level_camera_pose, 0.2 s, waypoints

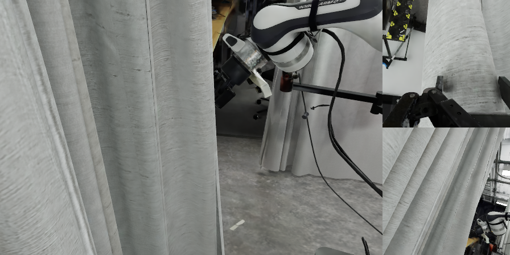R 27 398 791, -69 72 -11, 19 2 -98, 70. Camera 736, 0 51 86, 100 0 0
R507599448431572489519502402070

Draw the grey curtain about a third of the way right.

R503600433431571487518500402034
